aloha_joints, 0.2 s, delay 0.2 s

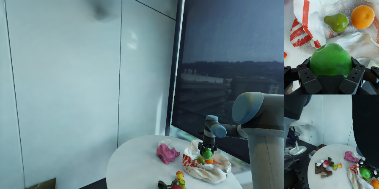R joints -212 -63 96 -123 -90 -19, 595 -217 166, -1 0 -100, -23 -97 0, 72. Camera -4 537 707, 94 -31 -14, -31 -95 7
[-3.702, -1.104, 1.679, -2.143, -1.574, -0.329, 0.85]

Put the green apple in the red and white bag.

[-3.775, -1.003, 1.596, -2.159, -1.574, -0.446, 0.38]
